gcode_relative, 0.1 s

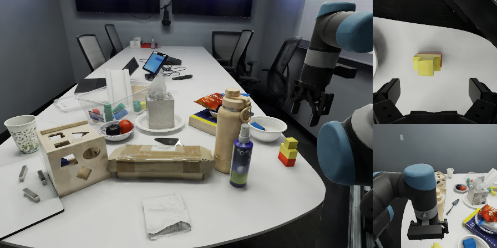R 251 -159 176, 3 -2 -100, -71 71 -3, 78. Camera 192 551 437, 51 -75 -43, -82 -57 2

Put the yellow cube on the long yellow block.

G91 G1 X0.3 Y0.0 Z-0.1 A0.0 B0.0 C0.0 S84.7
